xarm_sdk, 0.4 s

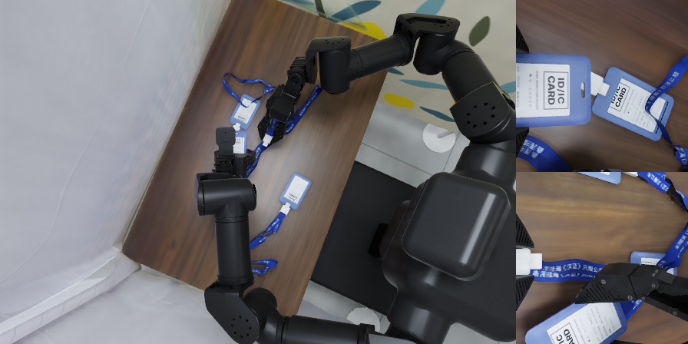R 432 -111 69, 1 58 -81, 100 0 2, 25. L 502 -22 63, 15 -34 -93, -91 -41 0, 66. Camera 364 99 1110, 5 -9 -99, -90 -43 0
right.set_servo_cartesian([432.1, -110.8, 69.3, 178.9, -35.4, 90.7])
right.set_gripper_position(195)
left.set_servo_cartesian([501.8, -21.8, 63.4, -179.8, -21.7, -65.7])
left.set_gripper_position(522)

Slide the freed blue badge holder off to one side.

right.set_servo_cartesian([397.4, -79.2, 55.8, 179.2, -35.4, 90.6])
right.set_gripper_position(0)
left.set_servo_cartesian([524.6, -19.1, 58.8, -180.3, -22.0, -47.9])
left.set_gripper_position(198)
